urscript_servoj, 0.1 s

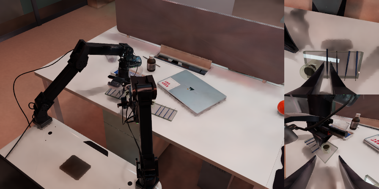R joints 39 118 42 60 -9 -3, 358 29 48, 63 72 -28, 75 -66 0, 58. L joints -23 140 123 -83 7 150, 380 109 23, -25 -4 -97, -12 99 0, 14. Camera -508 -617 940, 65 43 -63, 56 -83 0
servoj([0.6858, 2.0601, 0.7410, 1.0474, -0.1498, -0.0500]) # right
rq_move(87) # right
servoj([-0.3934, 2.4461, 2.1406, -1.4525, 0.1254, 2.6112]) # left
rq_move(215) # left

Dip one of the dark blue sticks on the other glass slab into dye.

rq_move(86) # right
servoj([-0.3944, 2.4434, 2.1740, -1.4889, 0.1238, 2.6120]) # left
